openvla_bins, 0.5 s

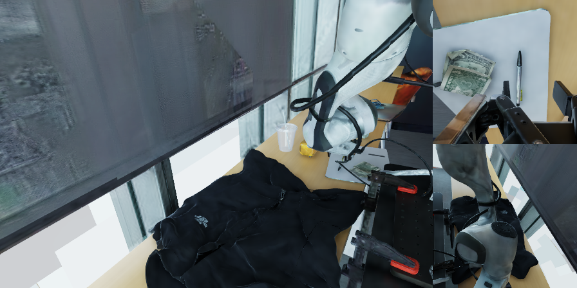R 445 42 886, 37 62 69, -77 -21 60, 53. Camera 511, -9 -91 -41

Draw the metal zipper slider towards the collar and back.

88 138 104 114 127 142 151
